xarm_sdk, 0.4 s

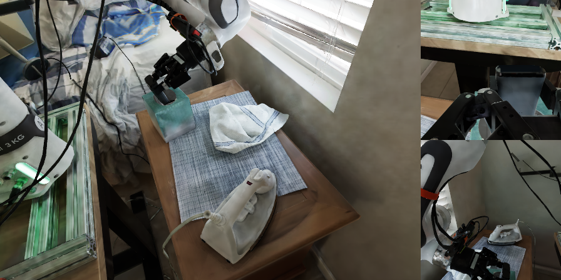R 315 113 182, -93 -12 -34, -14 99 2, 51. Camera 273 -488 551, 19 65 -74, 91 -40 -12
arm.set_servo_cartesian([314.8, 113.5, 181.6, 176.0, -69.8, -168.3])
arm.set_gripper_position(501)

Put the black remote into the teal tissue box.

arm.set_servo_cartesian([316.9, 112.6, 177.0, 179.0, -69.2, -170.5])
arm.set_gripper_position(112)
